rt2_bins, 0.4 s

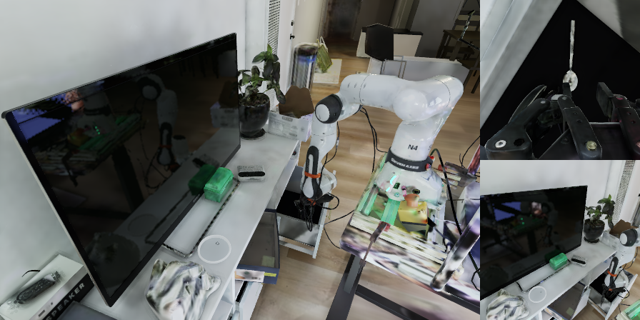R 353 -140 214, -1 0 -100, 68 74 0, 35. Camera 12 960 1301, 49 -67 -56, -81 -58 0

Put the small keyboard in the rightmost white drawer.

0 128 128 142 128 128 128 153
